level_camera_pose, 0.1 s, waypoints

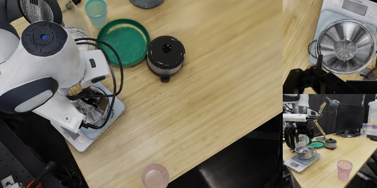R -157 734 237, 0 100 1, -90 0 45, 88. Camera 861, 0 94 33, 100 0 0
R461684309500600501410500545088

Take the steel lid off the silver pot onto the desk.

R461688309
